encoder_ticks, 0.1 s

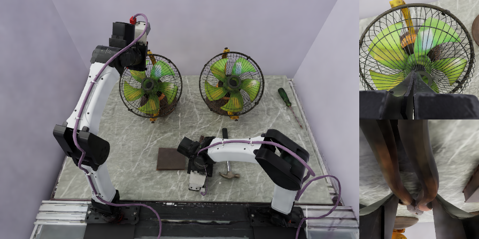R joints 60 105 61 -38 11 -114, 234 -35 17, 24 1 -97, 13 99 4, 45. L joints -14 106 122 -53 -1 0, 471 189 331, 79 -19 -58, -23 -97 0, 0. Camera -162 24 872, 57 4 -82, 2 -100 -3
2731,3248,2742,1616,2178,756,45,1888,3251,3437,1449,2038,2044,0

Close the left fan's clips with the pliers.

2731,3245,2740,1575,2181,766,0,1888,3251,3437,1449,2038,2044,0
